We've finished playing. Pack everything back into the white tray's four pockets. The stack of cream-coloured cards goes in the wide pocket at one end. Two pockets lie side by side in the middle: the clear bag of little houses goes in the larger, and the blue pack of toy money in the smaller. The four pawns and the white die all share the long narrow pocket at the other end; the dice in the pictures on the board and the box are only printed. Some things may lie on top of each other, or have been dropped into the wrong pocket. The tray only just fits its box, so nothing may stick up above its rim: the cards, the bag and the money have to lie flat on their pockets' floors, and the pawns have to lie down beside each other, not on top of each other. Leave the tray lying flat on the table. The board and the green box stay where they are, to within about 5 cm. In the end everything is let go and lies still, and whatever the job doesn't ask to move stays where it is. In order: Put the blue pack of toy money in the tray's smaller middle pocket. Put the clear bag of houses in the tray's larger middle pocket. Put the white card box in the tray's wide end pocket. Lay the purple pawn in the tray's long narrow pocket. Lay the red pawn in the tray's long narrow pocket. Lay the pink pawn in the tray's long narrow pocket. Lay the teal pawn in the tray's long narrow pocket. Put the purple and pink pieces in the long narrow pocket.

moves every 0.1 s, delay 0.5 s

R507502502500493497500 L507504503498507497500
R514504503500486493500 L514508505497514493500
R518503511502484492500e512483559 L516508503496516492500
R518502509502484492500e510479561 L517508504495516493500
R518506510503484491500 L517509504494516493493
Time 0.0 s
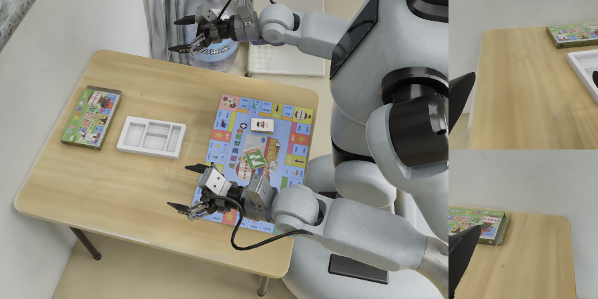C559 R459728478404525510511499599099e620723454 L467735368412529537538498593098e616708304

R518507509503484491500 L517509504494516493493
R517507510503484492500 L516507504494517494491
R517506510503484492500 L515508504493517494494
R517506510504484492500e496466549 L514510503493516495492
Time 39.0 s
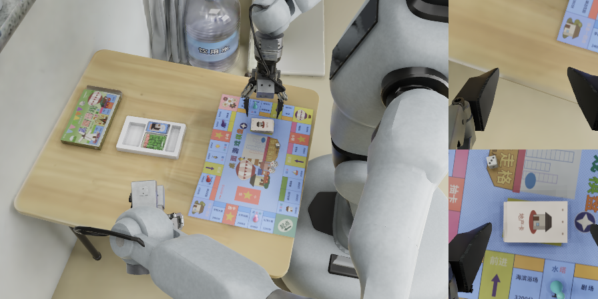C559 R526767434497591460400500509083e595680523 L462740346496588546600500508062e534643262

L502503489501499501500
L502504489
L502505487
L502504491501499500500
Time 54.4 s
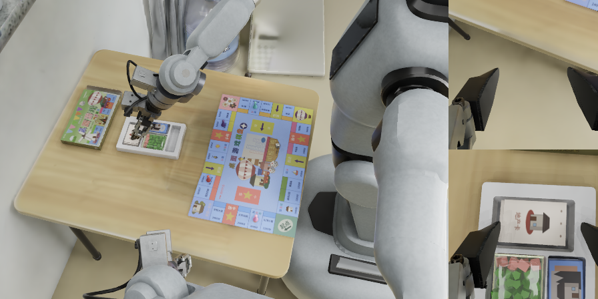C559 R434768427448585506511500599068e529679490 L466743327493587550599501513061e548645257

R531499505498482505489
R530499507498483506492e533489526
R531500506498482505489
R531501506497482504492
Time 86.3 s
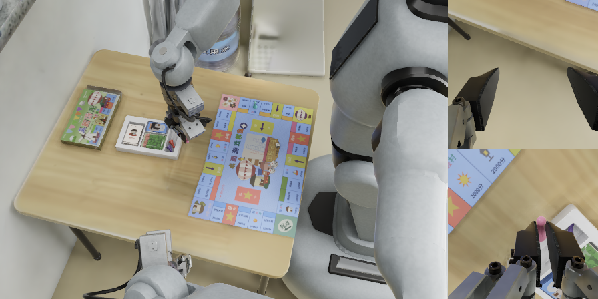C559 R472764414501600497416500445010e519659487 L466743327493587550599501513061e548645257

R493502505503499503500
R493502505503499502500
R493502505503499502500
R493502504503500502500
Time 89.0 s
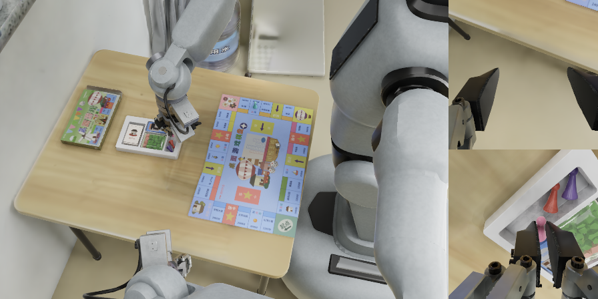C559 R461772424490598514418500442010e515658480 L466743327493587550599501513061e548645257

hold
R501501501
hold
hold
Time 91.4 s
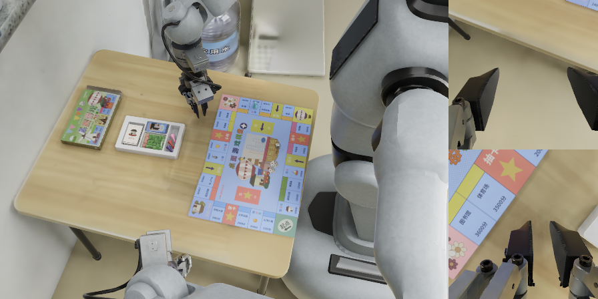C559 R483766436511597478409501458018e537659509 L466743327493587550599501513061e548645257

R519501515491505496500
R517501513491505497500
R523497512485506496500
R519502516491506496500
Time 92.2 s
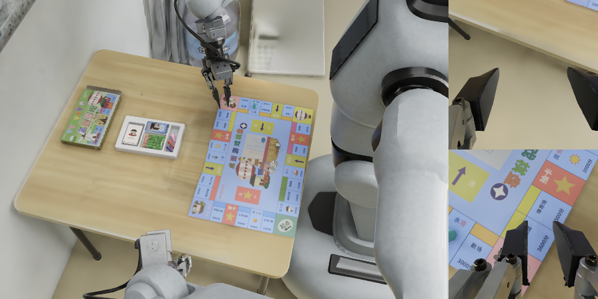C559 R501764444516582445404499471023e558661523 L466743327493587550599501513061e548645257

R515501509489505499500
R519506516491506497500
R511504510495503498500
R507504507496502499500
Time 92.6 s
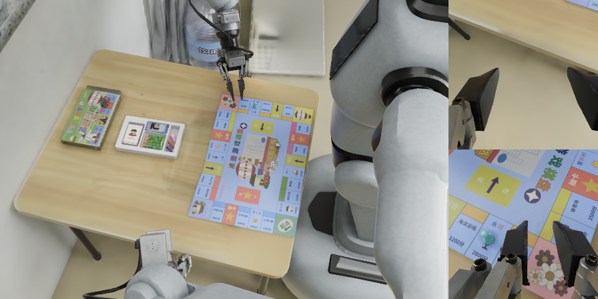C559 R510764449514571431402500479023e570662527 L466743327493587550599501513061e548645257

R506503506494503500500e509509499
R508506508495503499500e510510499
R505505507496503499500
R503503505497502500500
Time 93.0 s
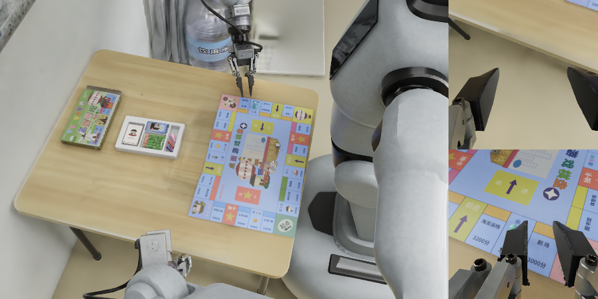C559 R516765453512561421401500486023e576663528 L466743327493587550599501513061e548645257

R504503505497502500500
R504503505497502500500
R504503505497502499500
R502502503
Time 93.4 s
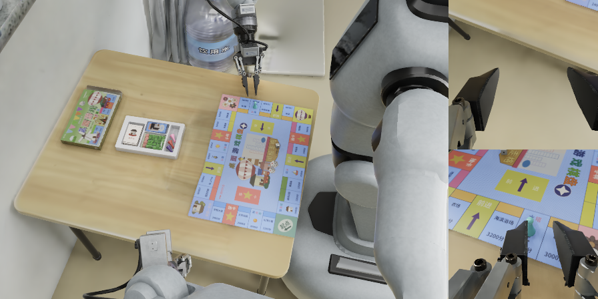C559 R520766455510555417401500489023e579666528 L466743327493587550599501513061e548645257

R500502502e503505499
Re503505499
R497500500
R498500500
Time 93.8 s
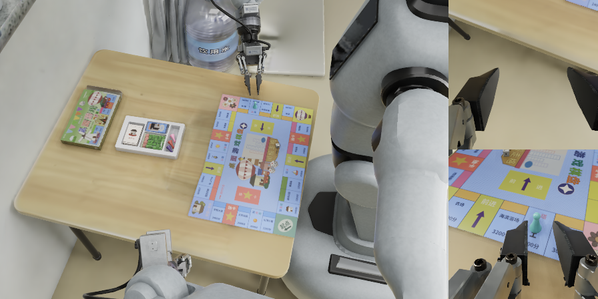C559 R521767456508550414400500491023e580667528 L466743327493587550599501513061e548645257

hold
hold
hold
hold
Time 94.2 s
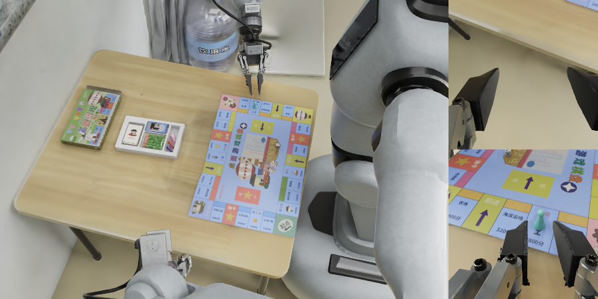C559 R522768457507549413400500492023e581668527 L466743327493587550599501513061e548645257

hold
hold
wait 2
R500504496
R500508491
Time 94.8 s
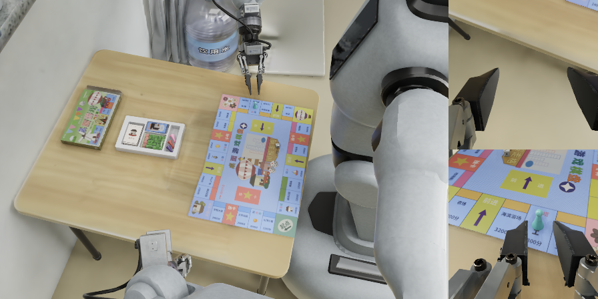C559 R522768457507550413400500492023e581669527 L466743327493587550599501513061e548645257

R500505493
R502505494
R501506494
R502506493e504509497
R501504496e506508498
R500503496
R499503495
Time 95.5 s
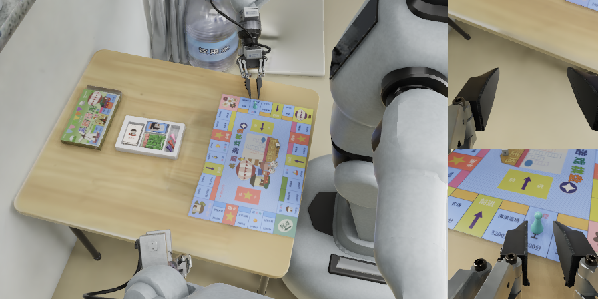C559 R522770455507550414400500492023e580670527 L466743327493587550599501513061e548645257

R500504494
R500503496
R501502498
R500501499e505506498
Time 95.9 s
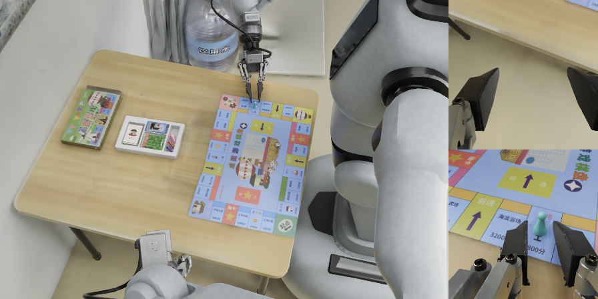C559 R522772453507550414400500492023e581673526 L466743327493587550599501513061e548645257

R500501499500500501484e505506498
R499500499500500501484
R499499499500500500490
hold
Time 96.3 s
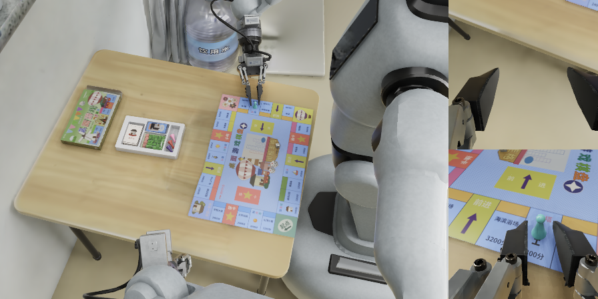C559 R522773451507550413400500492023e581674525 L466743327493587550599501513061e548645257

hold
hold
hold
hold
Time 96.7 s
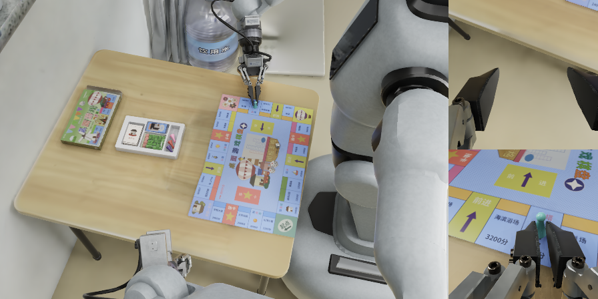C559 R522774451507550414400500492011e582675525 L466743327493587550599501513061e548645257

hold
hold
R500492500
R500485500
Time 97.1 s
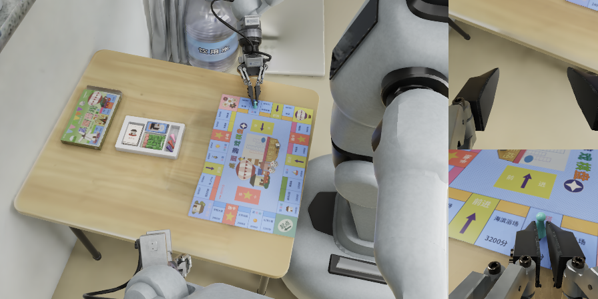C559 R522773451507550414400500492011e582675525 L466743327493587550599501513061e548645257

R492478499505498502500
R486475496511495502500
R475476489514493504500
R470483486515492504500
R468490484515492504500
R467494484515492505500
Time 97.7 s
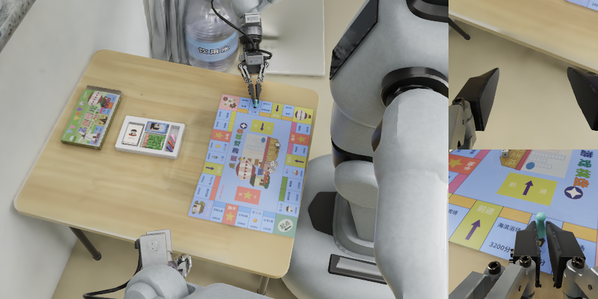C559 R523770451508552415400501491011e582673526 L466743327493587550599501513061e548645257

R468496485516492505500
R469497485516492505500
R469498485515492505500e463504484
R469499486515492505500
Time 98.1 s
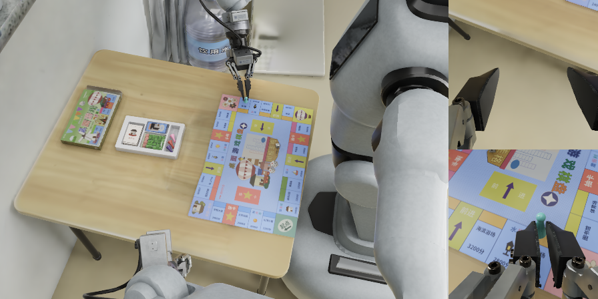C559 R513764448514569429402501482011e577669526 L466743327493587550599501513061e548645257

R468498486515493506500
R467499488516493507500
R469500488516492507500
R469500488515492507500e457485474
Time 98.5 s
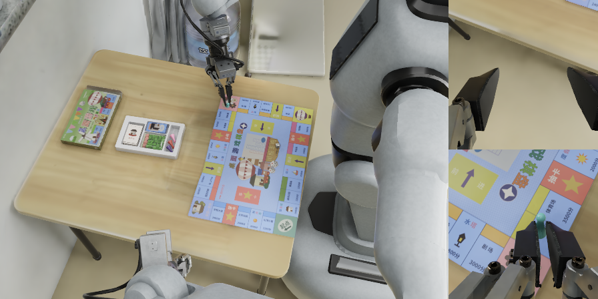C559 R500764443515585450404500471011e563670522 L466743327493587550599501513061e548645257

R468500489515493507500e458481472
R468501492516493508500
R482502495509496504500
R485503496507497504500
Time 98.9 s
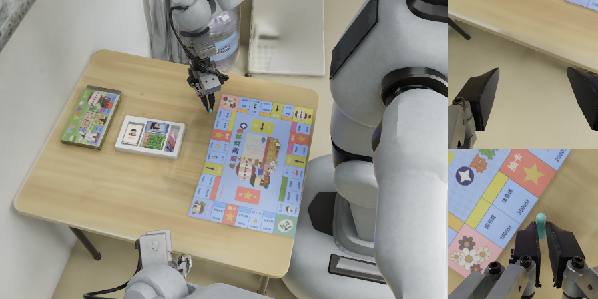C559 R487764438511595472408500461010e546669513 L466743327493587550599501513061e548645257

R481504499509496505500e479486480
R482502492509495505500e477483477
R486501499507498503500
R490504500505498503500
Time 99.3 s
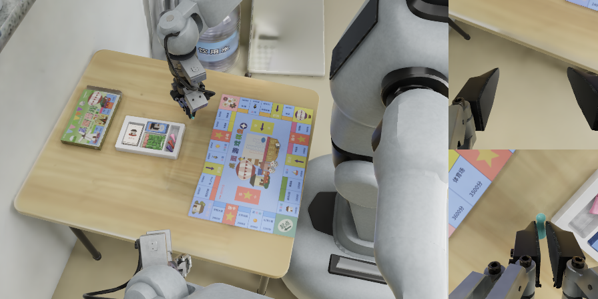C559 R475764433503600493413499451010e531664502 L466743327493587550599501513061e548645257

R490505501505498503500
R492504498504498502500e490491488
R492503499503499502500e491489489
R491503501504499503500
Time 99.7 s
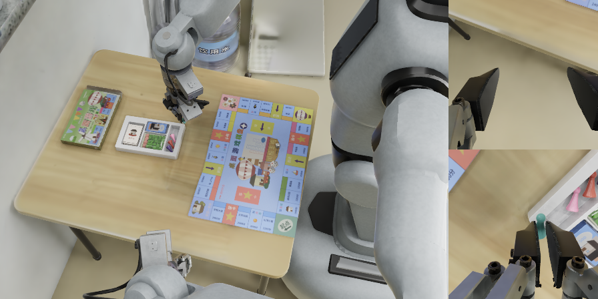C559 R469765430497600504415500447010e524660494 L466743327493587550599501513061e548645257

R492504501504499503500
R492503499503498502500
R494502501
R497501502
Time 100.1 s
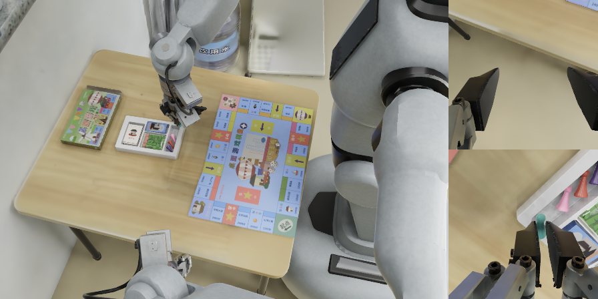C559 R466766429494599509417500444010e520659490 L466743327493587550599501513061e548645257

R498500502e498495498
R498500502e498495498
R498500502
R499500502
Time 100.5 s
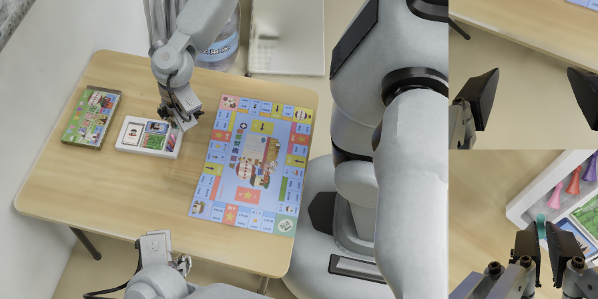C559 R463767428491599513418500443010e518658486 L466743327493587550599501513061e548645257

R499500501
hold
R498505500
R498509500
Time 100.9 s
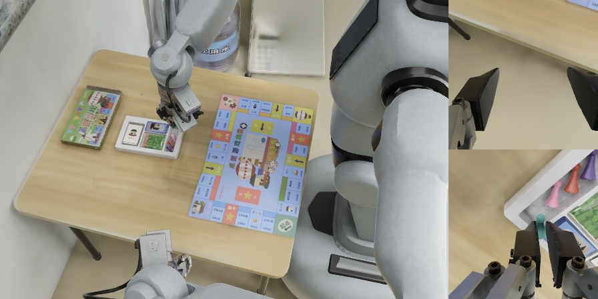C559 R463767429490599514418500442010e517657486 L466743327493587550599501513061e548645257

R499508500
R500506500
R499505499
R500506499
R500506499
R500506499
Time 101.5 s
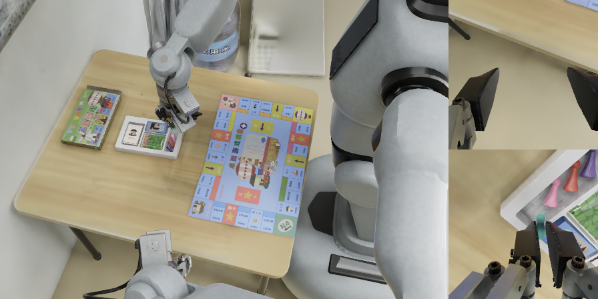C559 R462769429490599514418500443010e517657485 L466743327493587550599501513061e548645257

R501506499
R501505500
R500503500
R500502499501499501504
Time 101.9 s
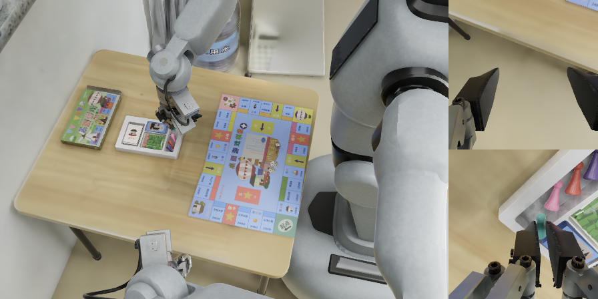C559 R462771429490599514418500443010e517659484 L466743327493587550599501513061e548645257

R500501499
R501500498
hold
hold
